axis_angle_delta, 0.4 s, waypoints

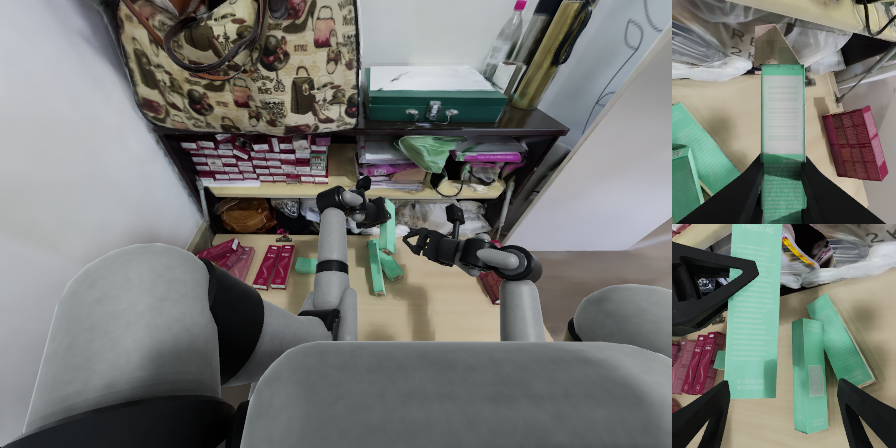R 470 -152 227, 68 46 -56, 9 -82 -56, 69. L 581 -90 217, 43 -69 -58, -24 -71 66, 18. Base. Camera 65 61 718, 70 0 -72, 0 -100 0

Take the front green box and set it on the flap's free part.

right position: 0.2 0.8 0.2; rotation: 0.89 -0.46 0.02 5.9; gripper: 7.0
left position: 0.3 -0.2 -0.2; rotation: -0.98 -0.09 0.19 8.6; gripper: 1.2
base: 0.0 0.0 0.0
